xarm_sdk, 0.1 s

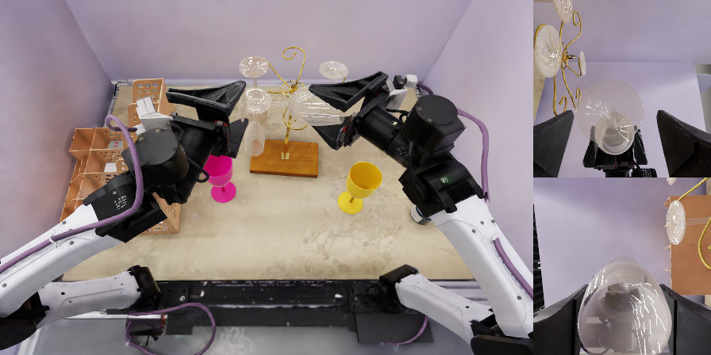R 274 -83 435, 73 69 -2, -2 -1 -100, 69. L 262 58 441, 95 -30 -2, 1 -1 100, 86. Camera -112 9 859, 48 0 -88, 0 -100 0
right.set_servo_cartesian([273.6, -83.3, 434.8, -91.3, 0.2, -46.6])
right.set_gripper_position(675)
left.set_servo_cartesian([262.3, 58.0, 441.3, 90.9, 0.0, 72.3])
left.set_gripper_position(845)

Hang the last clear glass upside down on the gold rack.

right.set_servo_cartesian([262.4, -71.8, 436.8, -91.3, 0.2, -43.7])
right.set_gripper_position(492)
left.set_servo_cartesian([263.6, 58.8, 439.4, 91.1, -0.2, 72.7])
left.set_gripper_position(847)
